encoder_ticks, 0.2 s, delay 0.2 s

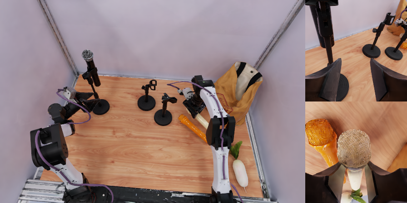R joints 10 142 132 -77 -6 -35, 461 -227 61, 5 9 -99, 72 -70 -3, 38. L joints 24 103 44 72 63 -19, 431 329 206, 77 -63 11, -64 -76 13, 56. Camera -102 1 1002, 56 2 -83, 8 -100 2
2165,3664,3553,1175,1985,1654,38,2319,3221,2551,2871,2768,1829,56

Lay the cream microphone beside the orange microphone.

2170,3675,3583,1127,2000,1645,17,2375,3183,2606,2864,2777,1818,56
